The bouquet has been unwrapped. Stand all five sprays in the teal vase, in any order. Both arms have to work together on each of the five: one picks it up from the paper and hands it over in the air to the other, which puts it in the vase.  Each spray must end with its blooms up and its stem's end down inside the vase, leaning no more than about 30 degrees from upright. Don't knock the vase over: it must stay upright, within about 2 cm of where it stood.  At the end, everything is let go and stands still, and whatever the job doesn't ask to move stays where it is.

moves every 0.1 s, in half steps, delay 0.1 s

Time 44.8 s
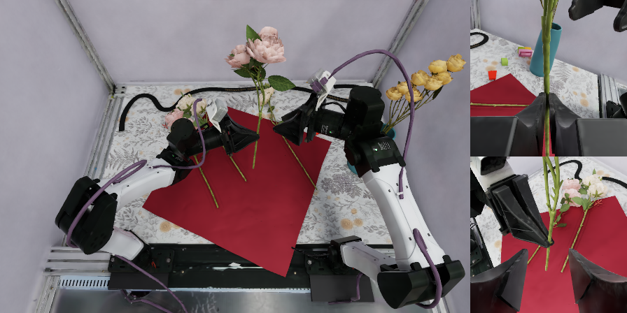C560 R524646360414518549552521583043 L512664362596487527523475406005

R498496496 L506496494510504497496
L502492496506502496496
L500494500
hold
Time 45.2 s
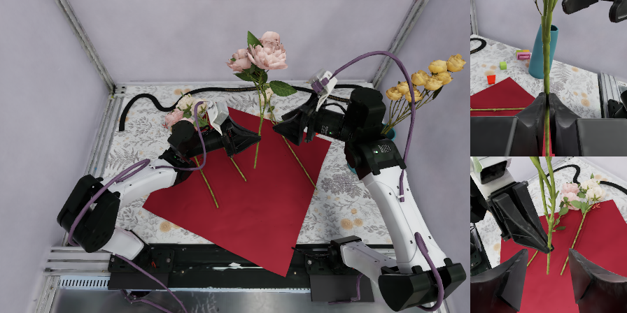C560 R524644360415516550553520583043 L513664360596485523520480404005

hold
hold
hold
R485504509502498500500
R467508519506498500500
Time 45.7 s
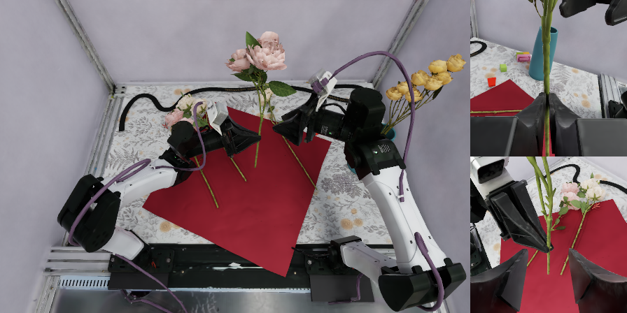C560 R524645360415516550553520583043 L513664360596484523520480404005

R446512532510498499500
R435516547510500497500
R442512551508504499490
R452506550506506500490
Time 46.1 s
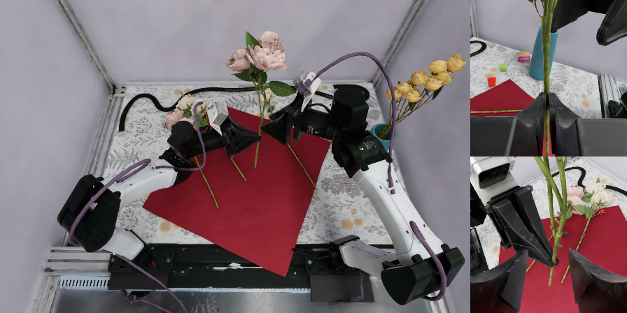C560 R515647362413516547549518585042 L513664360596484523520480404005

R475492536506508502475
R488484525506506504481
R499476516506506504487
R499474512506504504500
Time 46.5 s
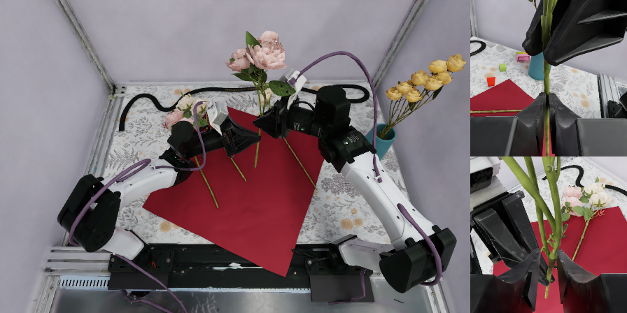C560 R510650366414517548551517584016 L513664360596484523520480404005

R499478508506502502500
R499478508506502502500
R498480506506500502500
R498484504504500502484
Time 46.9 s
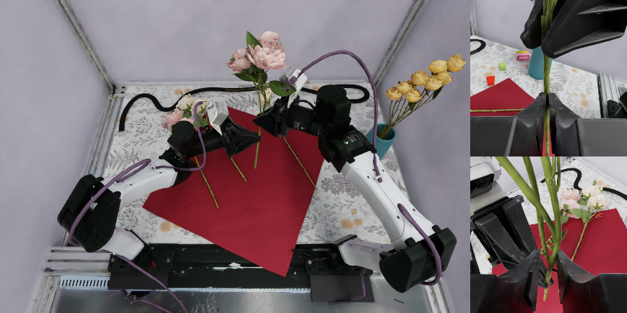C560 R510649367415516550552517584016 L513664360596485523520479404005

R500492502502500502484
R498498500500498500491
R498496498500498502492
R498496498500498502492
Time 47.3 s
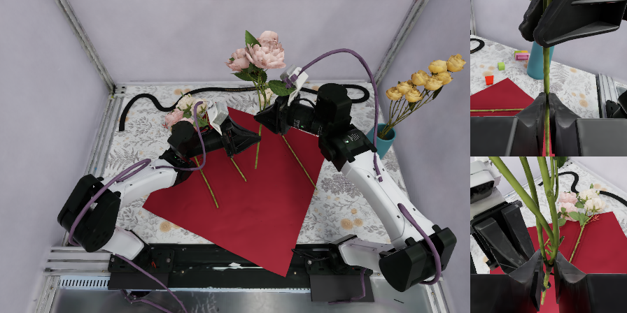C560 R510648368415515551553516584009 L513664360596484523519478404005

R500496498
R500496498 L500498500502498502530
R500496498 L498498500502500502530
R500496498 L480498496502500502525
L461492493
L441496494496496500500
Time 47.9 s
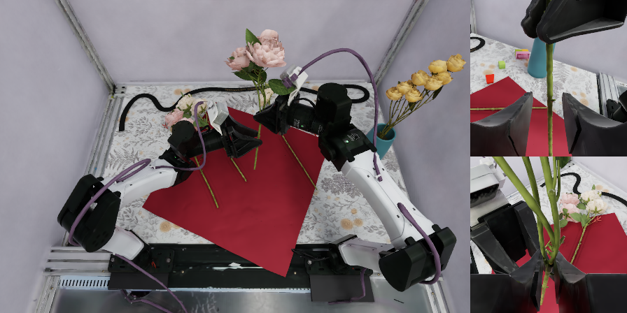C560 R510647368414514550552516584009 L513665360596486523520478404034

L426496500490494503500
R522494498500502498492 L438520523469484508500
R542488497500502496492 L455548546445476512500
R587470507501508492492 L469584563425468520500
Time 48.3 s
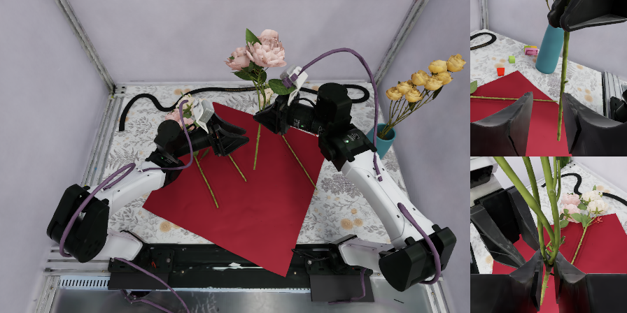C560 R510647368414514549551516584009 L504665363595489530526474407034

R624458517501514488492 L470600575413458523500
R650450525501520484492 L464604579414450525500
R656456526496520480492 L456608576414444527500
R655474530490522479492 L446614560416442530500
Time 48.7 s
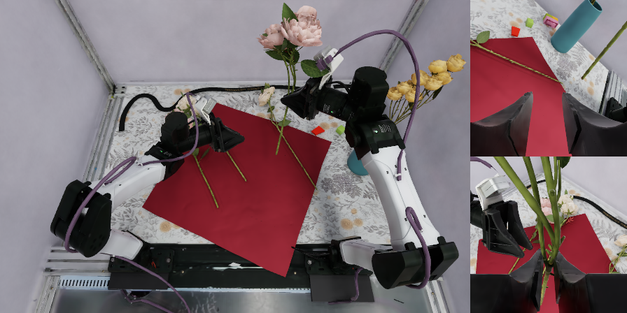C560 R531635374422513561562510578009 L500680371588514545545448428034

R655496536484522479492 L438616551418440534500
R659514528481524481492 L426616534421438538500
R664512520481526483492 L417616522423438540500
R665510504485526485492 L406614505427438546500
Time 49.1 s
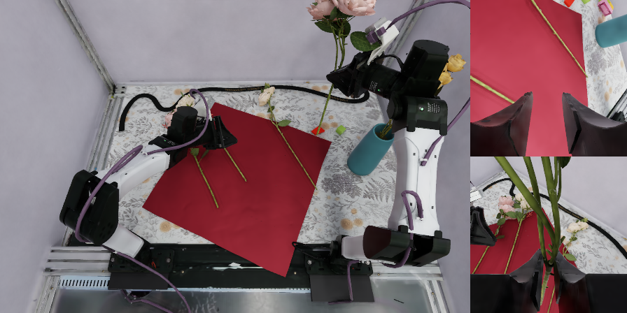C560 R555627382433517573574503567009 L494695378572544554567438461034

R664506494487526487492 L399610494430438549500
R663512480489526487492 L390602476432438555500
R662514472491526487492 L383594465436438559500
R649514461497524484492 L380584455442442561500
